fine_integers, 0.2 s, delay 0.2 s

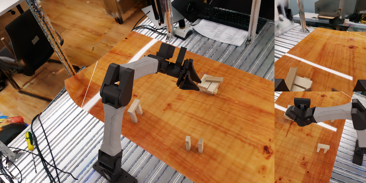R 489 -87 108, 33 -89 -31, -93 -36 3, 42. Camera -165 -516 1002, 41 53 -74, 63 -76 -19
48947,-8712,10759,17501,-11765,12387,4188

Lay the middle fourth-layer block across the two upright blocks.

54797,-6867,9637,15441,-10911,13905,4182
